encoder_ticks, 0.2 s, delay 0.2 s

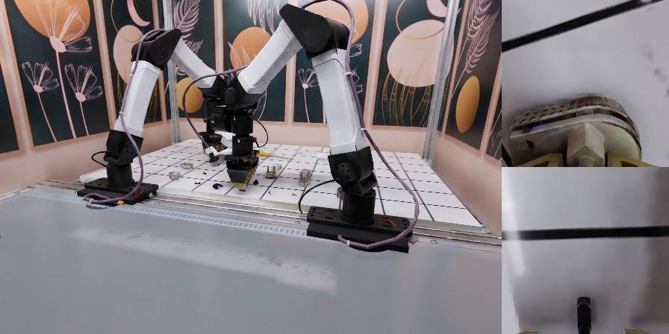R joints 69 107 67 -50 0 -22, 120 -8 22, -1 -1 -100, 100 0 -1, 30. L joints -20 114 79 -57 0 86, 334 186 36, -4 1 -100, -96 28 4, 13. Camera -599 -283 295, 91 32 -28, 33 -94 0
2836,3268,2805,1481,2048,1803,30,1823,3346,2948,1401,2048,3024,13

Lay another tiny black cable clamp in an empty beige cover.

2836,3278,2794,1513,2048,1803,30,1823,3385,2898,1426,2046,3028,0
